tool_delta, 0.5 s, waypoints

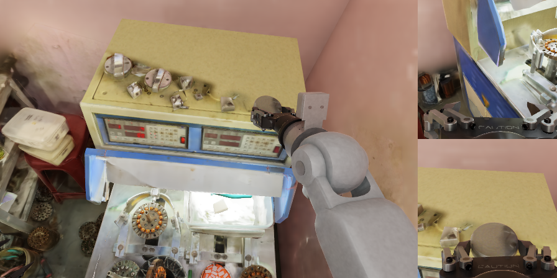R 185 484 409, -5 57 82, 100 -1 6, 70. L -471 790 108, 45 57 69, 83 3 -56, 101. Camera 979, 6 84 54, 100 -7 0

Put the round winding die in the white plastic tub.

R511498495500502500459
